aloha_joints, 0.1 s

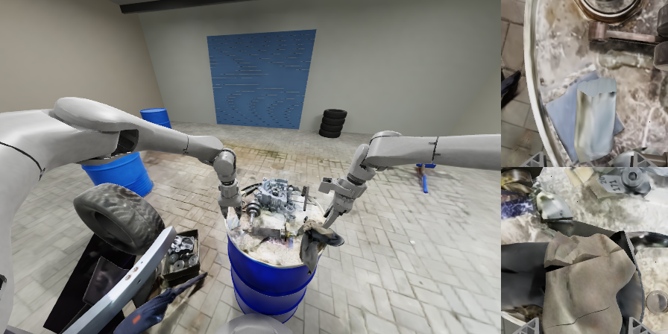R joints 59 -70 -124 -110 46 -56 43, 487 -317 129, 7 12 -99, 88 -47 0, 56. L joints -52 29 126 -86 -164 34 50, 539 112 90, 10 0 -99, -5 -100 0, 56. Base. Camera 51 23 669, 86 0 -51, 0 -100 0
[-0.906, 0.508, 2.196, -1.493, -2.865, 0.588, 0.872, 0.47, 1.034, -1.215, -2.159, -1.915, 0.799, -0.970, 0.756, 0.46, 0.000, 0.000, 0.000]

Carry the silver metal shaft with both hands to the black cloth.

[-0.906, 0.508, 2.196, -1.493, -2.865, 0.588, 0.872, 0.48, 1.062, -1.221, -2.159, -1.928, 0.791, -0.988, 0.781, 0.53, 0.000, 0.000, 0.000]
